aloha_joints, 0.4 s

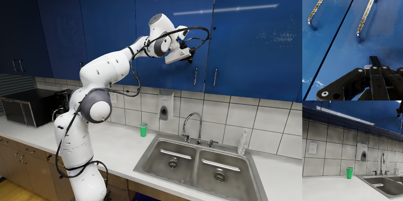R joints -31 -4 2 -75 1 127 -29, 583 -320 758, 73 -39 -56, 21 91 -37, 0. Camera -361 -432 824, 88 34 -32, 36 -93 0
[-0.538, -0.073, 0.029, -1.308, 0.015, 2.212, -0.510, 0.00]

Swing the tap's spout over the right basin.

[-0.545, -0.068, 0.032, -1.296, 0.022, 2.206, -0.516, 0.00]
